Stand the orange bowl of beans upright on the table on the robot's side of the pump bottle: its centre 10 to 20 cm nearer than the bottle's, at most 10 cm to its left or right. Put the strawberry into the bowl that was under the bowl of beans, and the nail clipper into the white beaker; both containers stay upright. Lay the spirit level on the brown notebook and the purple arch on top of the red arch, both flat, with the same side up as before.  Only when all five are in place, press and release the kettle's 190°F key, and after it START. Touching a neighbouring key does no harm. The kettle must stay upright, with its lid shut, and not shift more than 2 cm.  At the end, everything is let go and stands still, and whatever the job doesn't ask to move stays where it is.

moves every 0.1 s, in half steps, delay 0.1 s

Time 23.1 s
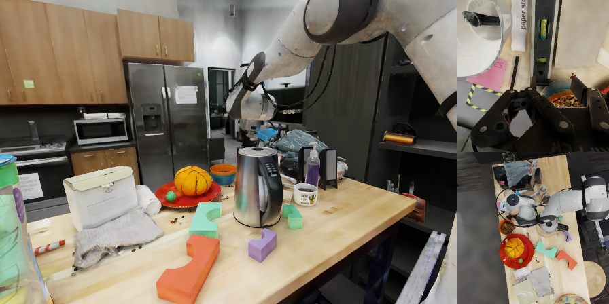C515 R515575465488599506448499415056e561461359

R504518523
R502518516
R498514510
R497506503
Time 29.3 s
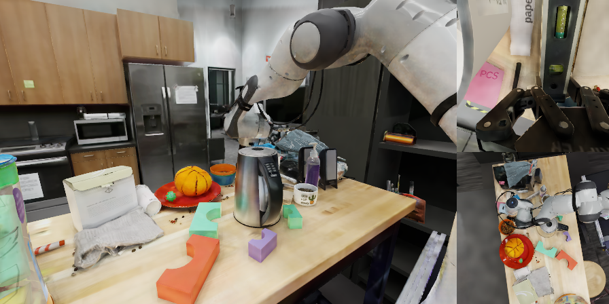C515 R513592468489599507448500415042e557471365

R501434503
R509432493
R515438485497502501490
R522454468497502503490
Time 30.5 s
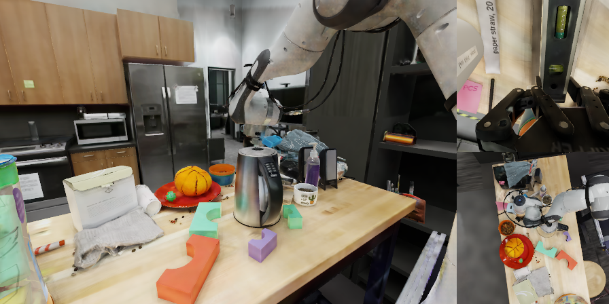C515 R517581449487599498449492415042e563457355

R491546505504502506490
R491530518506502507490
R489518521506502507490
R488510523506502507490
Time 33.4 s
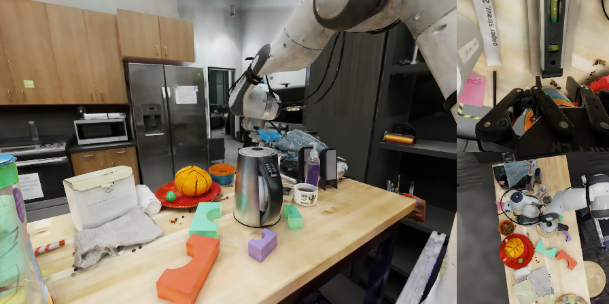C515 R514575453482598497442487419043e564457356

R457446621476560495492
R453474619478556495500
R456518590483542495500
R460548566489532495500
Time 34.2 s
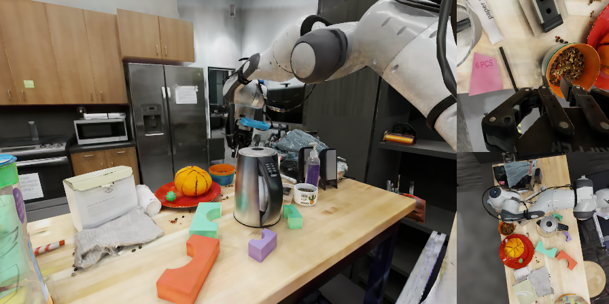C515 R505566474479597488417475450025e559477372

R497494507499508497500
R498496504499508497500
hold
R501504503
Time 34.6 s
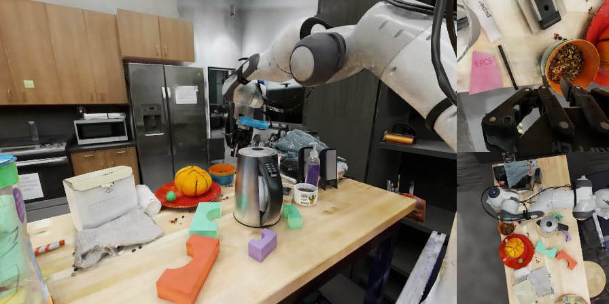C515 R504565475478597488416475452025e559478372

R502506501
R502504501
hold
hold
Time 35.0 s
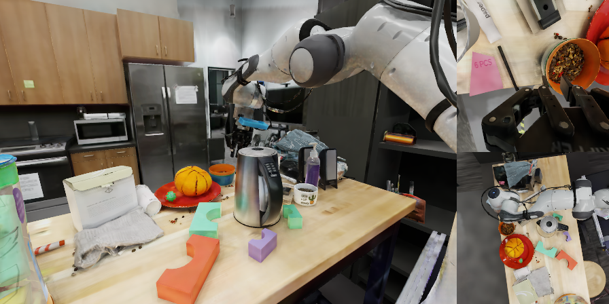C515 R504566475479597488415475453025e559478373

hold
hold
hold
hold
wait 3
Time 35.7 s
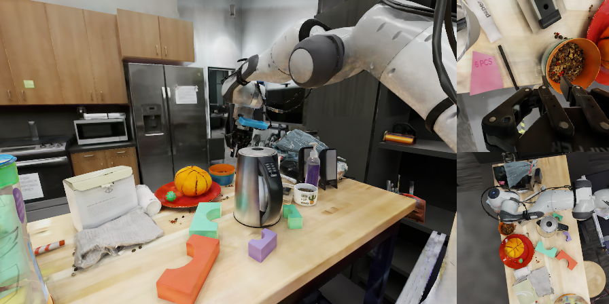C515 R504566475479597488415476453025e559479372

hold
R498520495
R492536493
R491546490
R490550492
R488544497
R489536500
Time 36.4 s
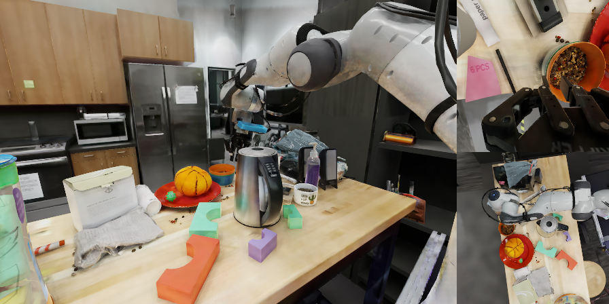C515 R503571474481597486415477453025e558480373

R490530503
R490526503505500504500
R490520503504500506500
R491520501504500506500
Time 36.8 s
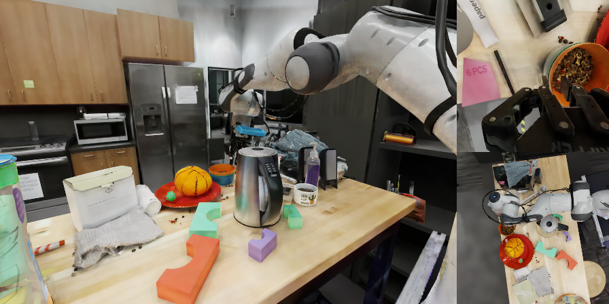C515 R503575474482597486415477453025e557482373

R489522500504500506500
R489520500504500506500
R489516500504500506500
R489512500504500506500
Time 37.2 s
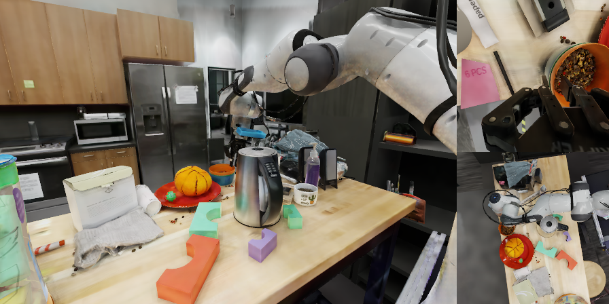C515 R503577473482597487415478453025e556482373

R489510500504500506500
R491508501501500507500
R491508501501500507500
R492506499501500507500
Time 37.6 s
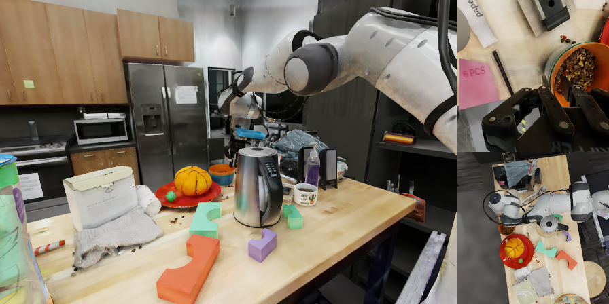C515 R502578473482597487415478453025e556482373

R496502500
hold
R501496498
R503494499
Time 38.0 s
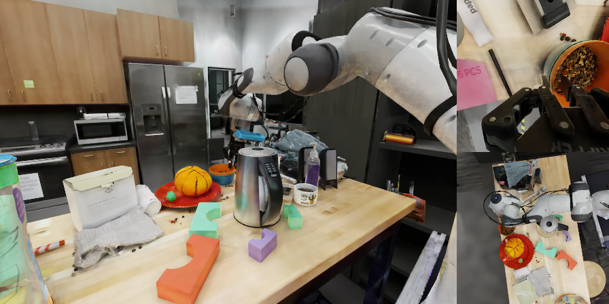C515 R501579474480597488415476453025e556483373

R501492498
R500494496
R500494496
R500496496
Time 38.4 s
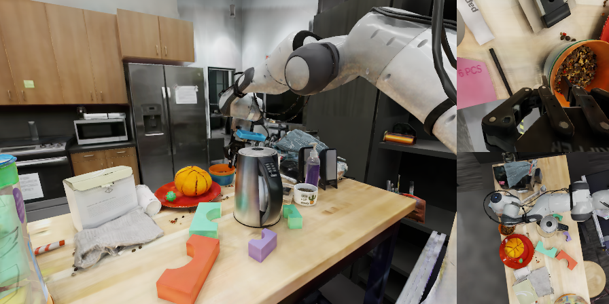C515 R501579474479597488415476453025e557482373

hold
hold
R503502499501500498474
R501502498501500498474
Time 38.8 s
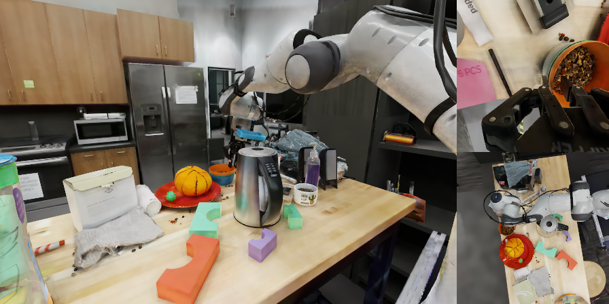C515 R501578473479597488415475453024e557482373

R500500500501500498477
R500500500501500498487
hold
hold
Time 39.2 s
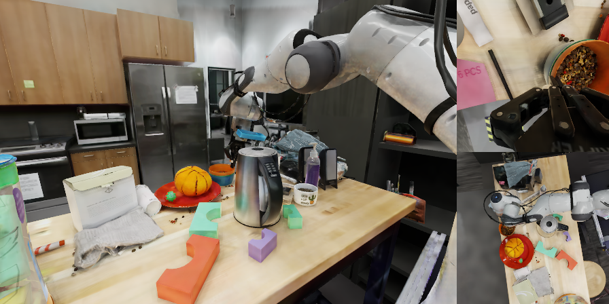C515 R501578473479597488415475453003e557482373

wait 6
R503500503
R503500503
hold
hold
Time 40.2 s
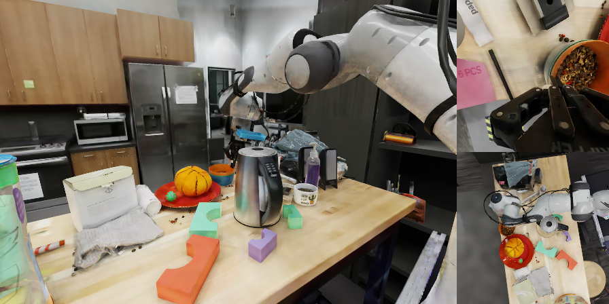C515 R501578473479597488415476452002e557481373

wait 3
R499482502
R499464502
R497440501
R498422499
R505400489
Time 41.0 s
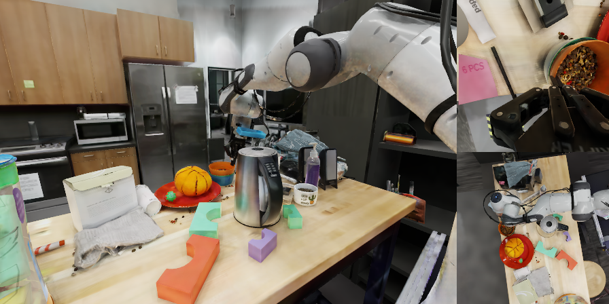C515 R501574474479597490415477452002e557480372

R511386483
R545394458
R578406437
R609428408494502500497
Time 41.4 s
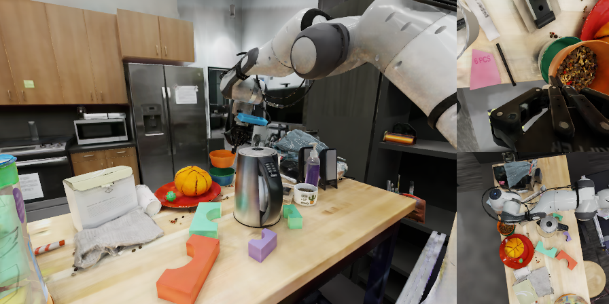C515 R504559474479597491415478452002e560472368

R626442387493500501497
R631446375495498502497
R629448371
R627448370498498504497
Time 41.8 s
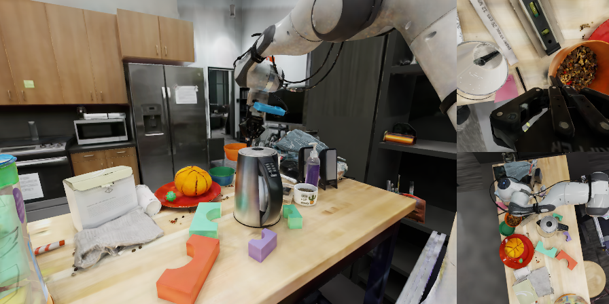C515 R522550463481598489413478455002e567457358

R623448373500498506497
R621450374501498507497
R620454376501498507497
R615458372504496506497
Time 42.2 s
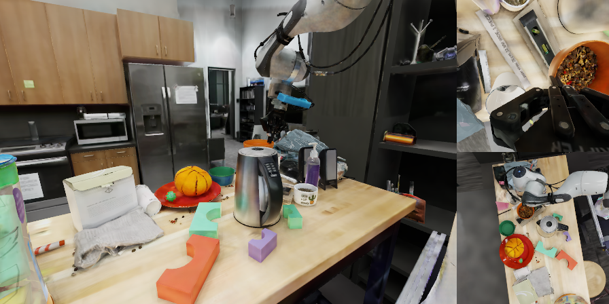C515 R539544450482598488413478457002e578445346

R609462367504496506497
R601468364504494506497
R596474360503494508497
R601494371505494509497
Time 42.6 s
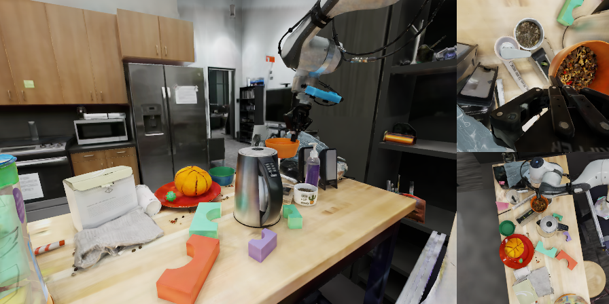C515 R558540433482598487413478457002e593437330

R605512381506496507497
R613540408506496507497
R617562431508496507497
R620578456506496507497
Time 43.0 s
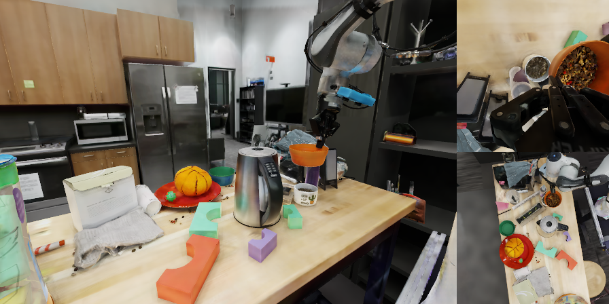C515 R574542415482597486413477456002e607435313

R621586474507496505497
R623590485506496502497
R626590493506494502497
R619602499504494500497
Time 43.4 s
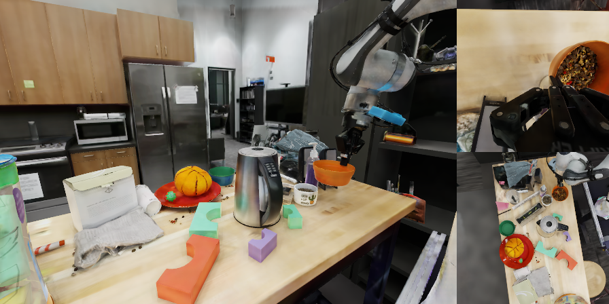C515 R592555408479597487414475455002e612436310

R615612504
R581610509
R552606515
R528582522
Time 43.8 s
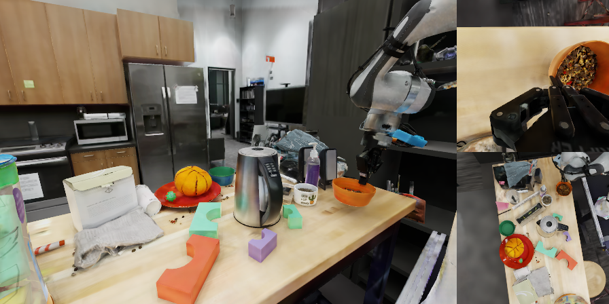C515 R608573404477597488415474454002e609436319

R518560525500498494497
R515534526502498494497
R516512528
R514498529
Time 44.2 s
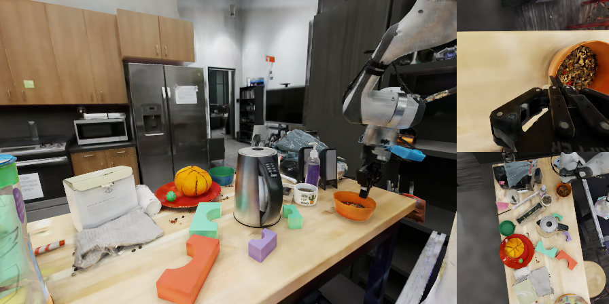C515 R609582403479597486415475453003e601437329

R500500500500500500497
hold
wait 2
R500500500500500500521
R500500500500500500521
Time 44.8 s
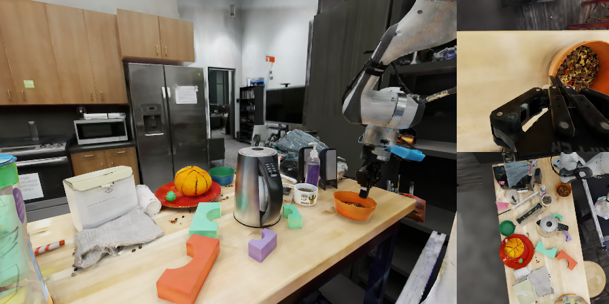C515 R609582403479597486415475453003e601437329

R502498501500500500520
R504496506502500501510
R510474513
R515456517
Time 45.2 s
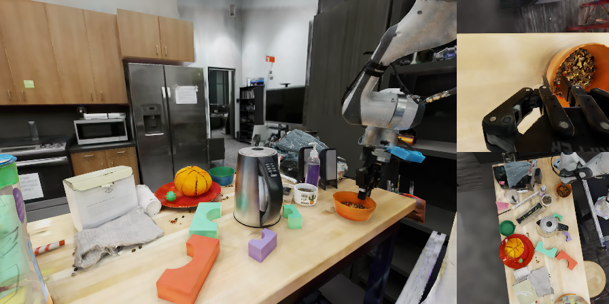C515 R609583402479597485415475453024e602437329

R505426515503506499500
R494404508502510501500
R449400481504524500538
R410406456504536500538
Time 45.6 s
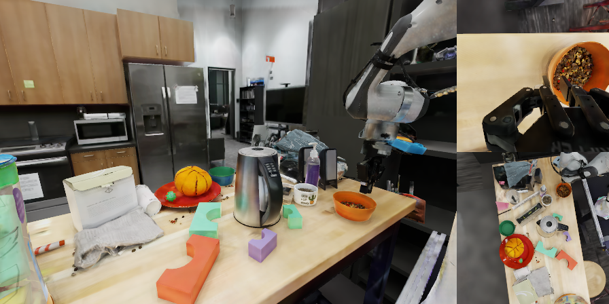C515 R610578403482597486414478453023e605436324

R373418431507544499536
R355428410508548497526
R355432401506550496518
R359434401507550494509
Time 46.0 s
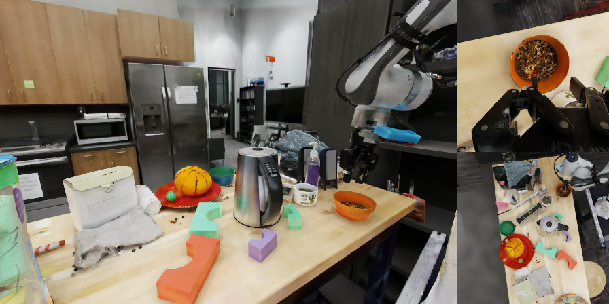C515 R592566396483598492406481472057e614437302

R365436402506550492500
R370438401504550491500
R372442396499552491500
R372444391497550490500
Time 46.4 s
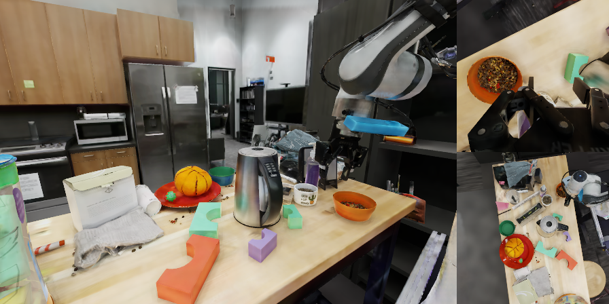C515 R570558383486599499401486494062e618442284

R376454382497550490500
R380462375496550490500
R383490374496554490500
R381512378497556490500
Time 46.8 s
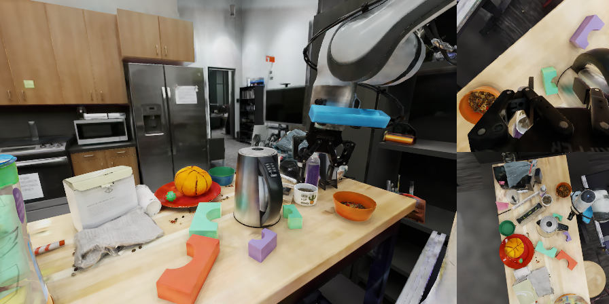C515 R550551368490600501402490519062e622448274

R377544400496558490500
R370566423496560490500
R361592458491562490500
R352608481486562488500
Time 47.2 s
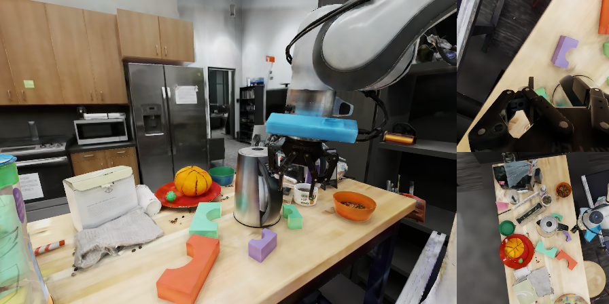C515 R533555354494600507411492545062e619447276

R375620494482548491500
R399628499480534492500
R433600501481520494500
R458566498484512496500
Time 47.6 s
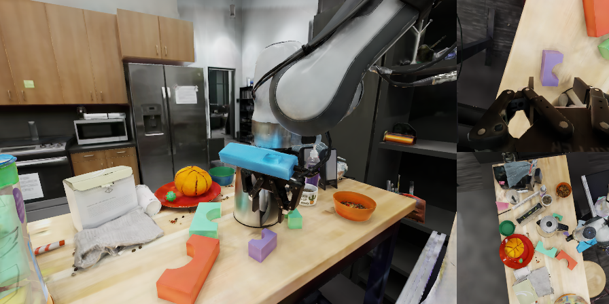C515 R520567353498600507423494563062e600437289

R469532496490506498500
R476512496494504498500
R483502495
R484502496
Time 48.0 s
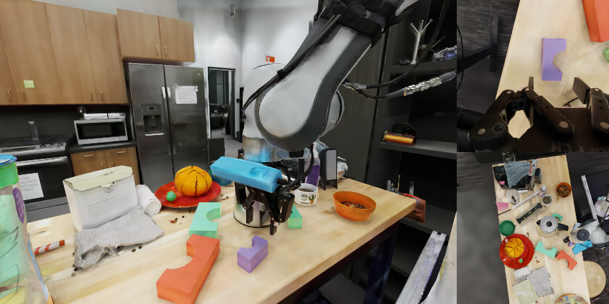C515 R516575353499600501425499567062e591435300

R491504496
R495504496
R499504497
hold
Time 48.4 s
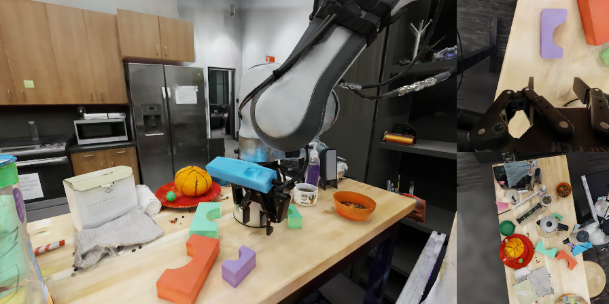C515 R514575353500600501426499567062e589435301

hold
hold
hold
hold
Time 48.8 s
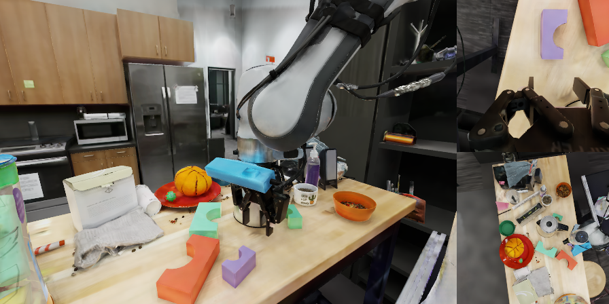C515 R514575352500600500426501567062e589435302

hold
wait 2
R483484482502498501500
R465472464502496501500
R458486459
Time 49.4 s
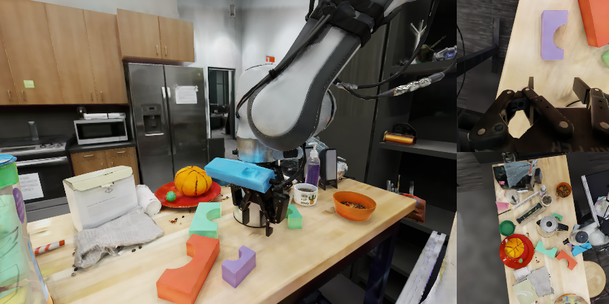C515 R513575352501600499426501567062e589435302

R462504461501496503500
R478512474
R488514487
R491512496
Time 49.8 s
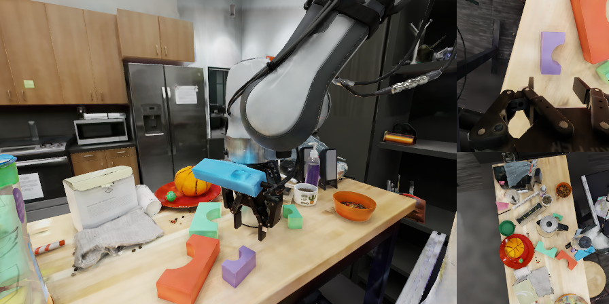C515 R509574346501600500425501566062e588436301

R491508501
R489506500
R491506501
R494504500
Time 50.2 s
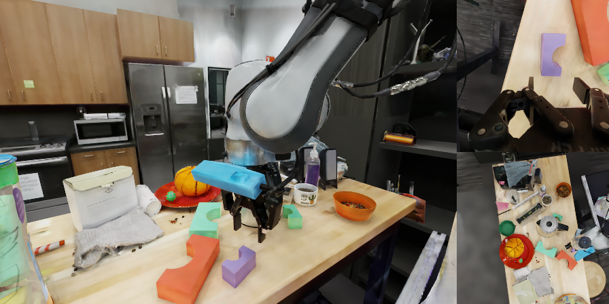C515 R509575346501600500424501566062e588436302

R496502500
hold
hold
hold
